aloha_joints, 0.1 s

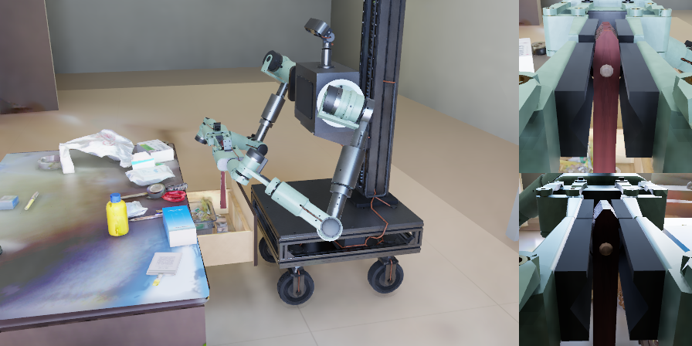R joints 123 -100 -88 -87 82 73 -62, 470 96 681, 0 100 0, 100 0 0, 11. L joints 69 73 -82 -107 -104 60 55, 470 132 679, 1 -100 -1, -100 -1 1, 11. Torso joints 186. Base. Head 0 52. Camera 733 1929 1241, -20 -92 -34, -98 22 0
[1.204, 1.278, -1.438, -1.876, -1.816, 1.049, 0.961, 0.15, 2.140, -1.751, -1.541, -1.517, 1.439, 1.282, -1.089, 0.15, 0.186, 0.000, 0.000, 0.000, 0.000, 0.908]

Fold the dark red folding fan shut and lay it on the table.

[1.204, 1.278, -1.438, -1.876, -1.816, 1.049, 0.961, 0.00, 2.140, -1.751, -1.541, -1.517, 1.439, 1.282, -1.089, 0.00, 0.186, 0.000, 0.000, 0.000, 0.000, 0.907]
